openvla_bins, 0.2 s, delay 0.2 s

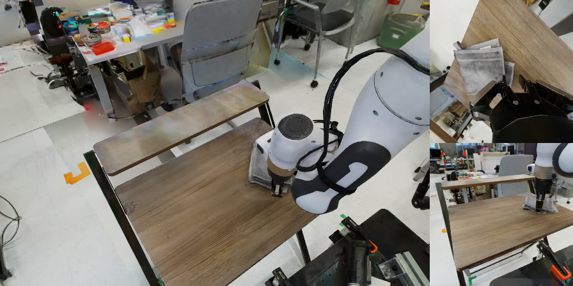R 191 131 888, 7 49 87, -23 86 -46, 40. Camera 775, 0 -68 -73

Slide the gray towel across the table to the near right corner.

128 131 131 129 128 128 111
